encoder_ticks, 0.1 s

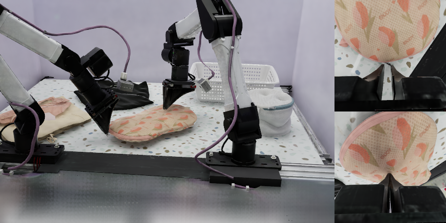R joints 31 117 89 -69 -7 98, 281 -73 65, -18 4 -98, -91 -38 15, 0. L joints -53 64 27 -21 6 5, 129 106 47, 22 -48 -85, -87 -50 6, 14. Camera -948 -181 547, 92 8 -37, 9 -100 1
2395,3385,3064,1257,1971,3166,0,1443,2776,2360,1804,2119,2104,14

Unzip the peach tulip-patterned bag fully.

2394,3399,3059,1264,2005,3164,0,1391,2773,2329,1866,2014,2007,12
